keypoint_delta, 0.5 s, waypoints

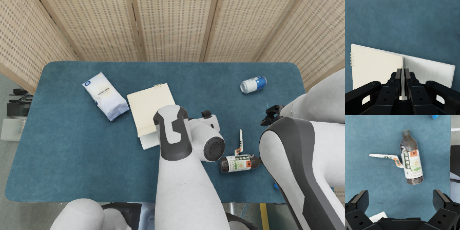R 282 539 137, 0 100 1, -9 1 -100, 85. L 51 763 273, -20 82 54, 34 57 -74, 4. Camera 846, 1 93 37, 100 -1 0

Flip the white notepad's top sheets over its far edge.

L518433489526526432527543430
